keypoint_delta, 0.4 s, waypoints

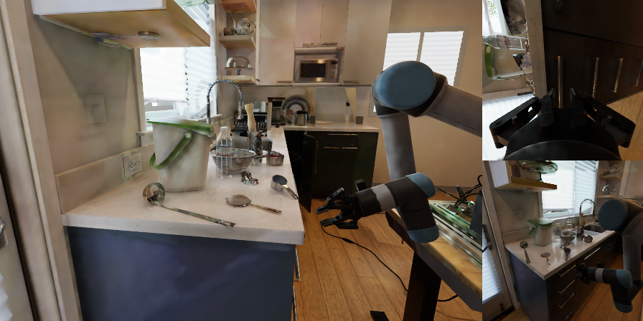R 258 346 714, -91 41 13, 40 91 -6, 34. Camera 294, 0 23 97, 100 0 0

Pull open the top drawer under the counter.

R435523510498495499502504499
